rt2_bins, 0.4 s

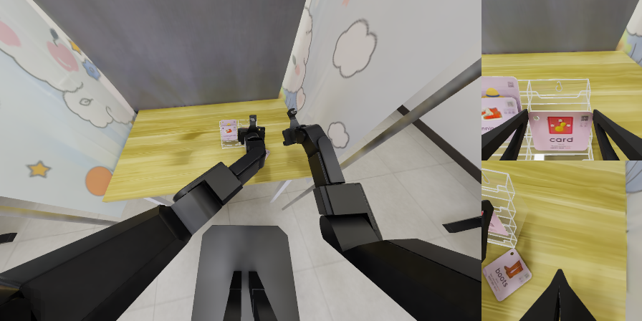R 643 -180 99, 61 20 -77, 33 -94 1, 0. L 691 -13 96, 94 9 -34, 9 -100 -1, 78. Base. Camera 217 23 596, 50 1 -86, 1 -100 -1

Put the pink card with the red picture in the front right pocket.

0 128 128 128 128 128 128 255 129 132 123 130 126 128 64 128 128 128
